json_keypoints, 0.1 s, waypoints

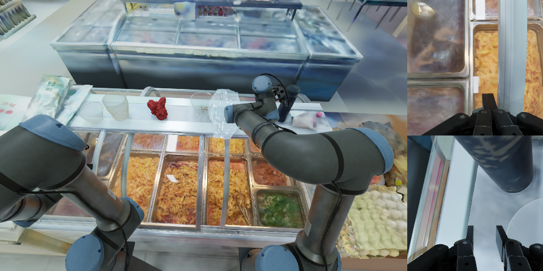R 743 -385 662, 45 -35 -82, -89 -18 -42, 27. L 407 540 501, 45 0 -89, 0 -100 0, 1. Camera -66 -61 1406, 62 1 -78, 4 -100 2
{"right": {"points": [688.7, -342.7, 760.2, 764.0, -380.4, 671.5, 721.8, -388.7, 651.8]}, "left": {"points": [352.0, 539.5, 607.5, 406.7, 529.6, 500.6, 406.6, 550.1, 500.6]}}

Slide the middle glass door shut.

{"right": {"points": [688.8, -342.6, 760.5, 764.5, -380.0, 671.9, 722.0, -388.4, 651.9]}, "left": {"points": [352.1, 486.8, 607.5, 406.7, 476.9, 500.6, 406.7, 497.0, 500.6]}}
